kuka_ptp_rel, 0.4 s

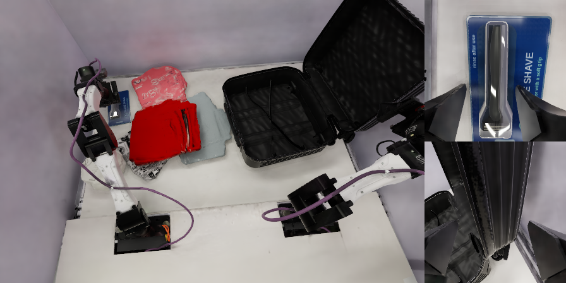R joints -73 56 55 -10 -50 8, 217 -539 317, 92 -36 -14, -39 -87 -29, 95. L joints 17 145 127 -38 6 7, 571 477 33, 57 8 -82, 15 -99 0, 65. Camera -121 41 884, 46 -2 -89, -9 -100 -2

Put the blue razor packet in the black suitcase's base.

L: PTP_REL {A1 -0.06, A2 0.03, A3 0.18, A4 -0.31, A5 -0.02, A6 0.09}
L: GRIP(23.8)
